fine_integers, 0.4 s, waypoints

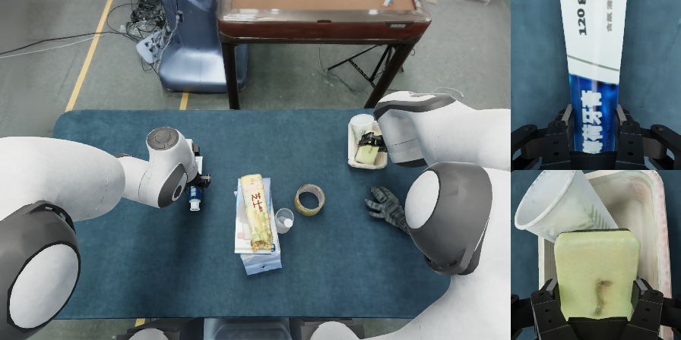R 590 -447 64, 36 22 -91, -21 -93 -31, 57. L 470 149 28, -1 0 -100, 7 -100 0, 33. Camera 164 -47 875, 40 -1 -92, -3 -100 0
59028,-44664,6446,-27973,3831,-4763,5711,46992,14912,2782,-31384,-1166,146,3313

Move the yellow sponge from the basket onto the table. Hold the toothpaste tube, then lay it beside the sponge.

58692,-43904,14704,-28234,3480,-4049,5726,47033,18979,9432,-32273,-2712,2032,0
